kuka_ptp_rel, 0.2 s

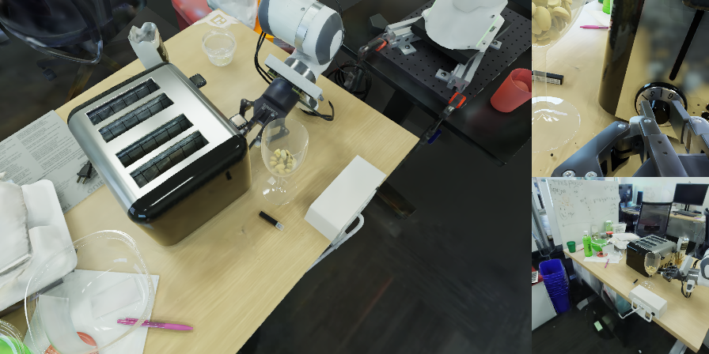R joints -23 49 2 -125 146 111 -11, 619 -108 54, 95 19 -26, 25 -95 21, 22. Camera 831 204 632, -30 -34 -89, -75 66 1

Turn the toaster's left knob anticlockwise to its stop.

PTP_REL {A1 3.74, A2 -0.37, A3 -2.25, A4 -0.96, A5 4.30, A6 -0.93, A7 -14.15}
GRIP(0.6)
